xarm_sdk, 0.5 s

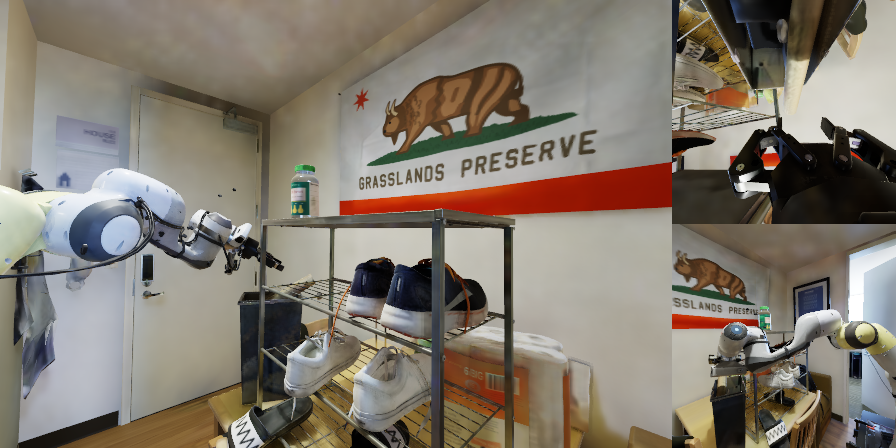R 775 405 459, 82 -25 -51, 36 92 13, 70. Camera 264 -516 594, 65 76 3, 76 -65 2
arm.set_servo_cartesian([774.6, 405.3, 459.2, 165.3, 58.3, 146.3])
arm.set_gripper_position(674)

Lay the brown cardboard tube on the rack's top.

arm.set_servo_cartesian([780.8, 397.3, 430.1, 160.1, 58.8, 138.7])
arm.set_gripper_position(676)
